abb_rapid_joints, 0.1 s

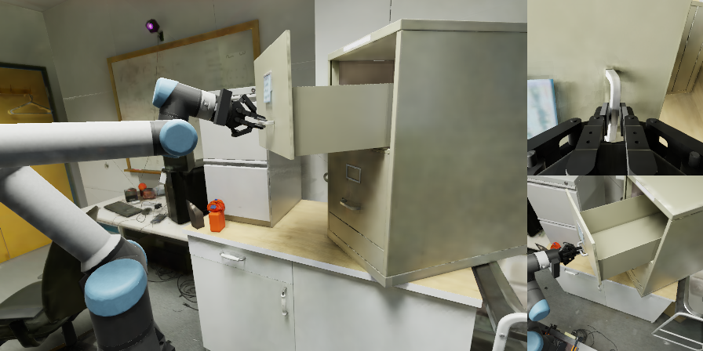R joints -211 -122 124 -163 -90 90, 444 -109 538, 81 -49 -32, -28 16 -95, 13. Camera -228 -553 563, 81 53 -23, 54 -84 -6
MoveAbsJ [-211.3,-121.6,123.7,-163.3,-89.5,89.9], vmax, fine, tool0;
g_MoveTo 12.5;

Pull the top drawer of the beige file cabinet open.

MoveAbsJ [-209.7,-124.4,125.1,-161.7,-91.2,90.3], vmax, fine, tool0;
g_MoveTo 0.0;
